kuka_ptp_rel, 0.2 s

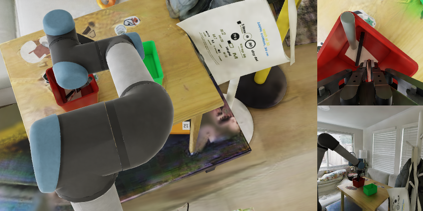R joints -178 -70 109 -123 -87 45, 521 167 600, -9 4 -99, -67 -74 3, 5. Camera -111 68 1744, 40 -10 -91, -25 -97 0

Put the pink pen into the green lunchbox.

PTP_REL {A1 0.06, A2 -1.60, A3 -1.50, A4 3.09, A5 0.01, A6 0.06}
GRIP(0.0)
